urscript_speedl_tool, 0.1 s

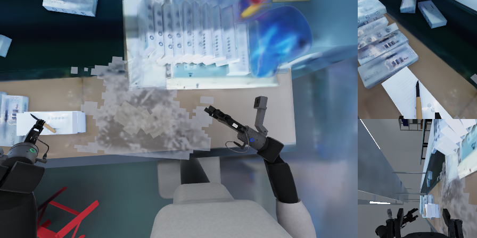R 113 554 44, -85 0 53, 0 100 0, 70. L -497 538 -27, -52 77 37, 59 0 81, 56. Camera 701, 0 100 2, 100 0 0

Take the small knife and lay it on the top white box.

halt
